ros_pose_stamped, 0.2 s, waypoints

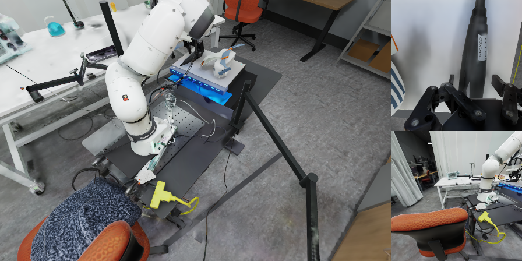R 626 180 154, 9 -12 -99, 1 99 -12, 74. Camera -241 -487 810, 48 36 -80, 61 -79 1
pose: {position: {x: 0.6261, y: 0.1801, z: 0.1542}, orientation: {x: 0.001, y: 0.997, z: -0.059, w: 0.047}}
gripper: {position: 0.0739}

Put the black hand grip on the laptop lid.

pose: {position: {x: 0.6244, y: 0.1777, z: 0.1554}, orientation: {x: -0.004, y: 0.997, z: -0.063, w: 0.049}}
gripper: {position: 0.0744}
